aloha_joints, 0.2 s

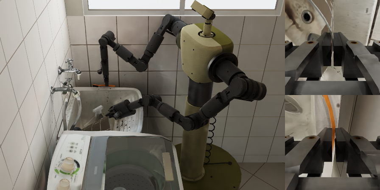R joints -57 94 124 -99 -34 119 -32, 430 -505 323, -5 -15 -99, -25 -96 16, 4. L joints -112 -115 159 -58 12 41 -127, 504 -189 296, 50 -61 -61, 47 -41 78, 2. Camera 871 1411 1560, -28 -78 -56, -94 34 0
[-1.959, -2.014, 2.783, -1.004, 0.202, 0.714, -2.221, 0.03, -0.994, 1.635, 2.165, -1.723, -0.592, 2.073, -0.563, 0.05]

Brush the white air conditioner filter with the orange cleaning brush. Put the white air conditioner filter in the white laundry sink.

[-1.959, -2.015, 2.789, -0.968, 0.225, 0.676, -2.258, 0.00, -1.012, 1.635, 2.176, -1.702, -0.575, 2.042, -0.551, 0.00]
